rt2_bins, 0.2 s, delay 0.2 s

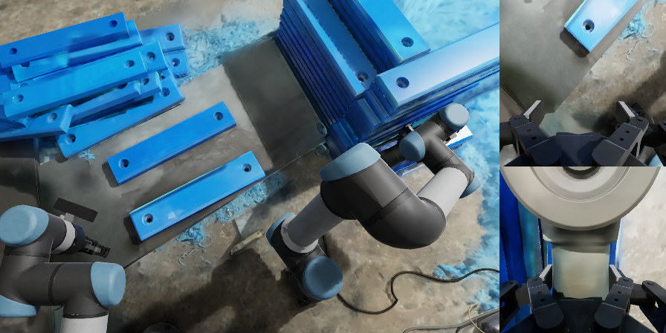R 269 -767 85, 6 0 -100, -100 -4 -6, 62. L 318 279 306, -2 1 -100, -67 -74 1, 85. Camera 66 -71 1209, 30 -13 -94, -39 -92 0

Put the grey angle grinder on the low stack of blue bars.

0 128 129 128 129 127 128 29 128 128 128 128 128 128 0
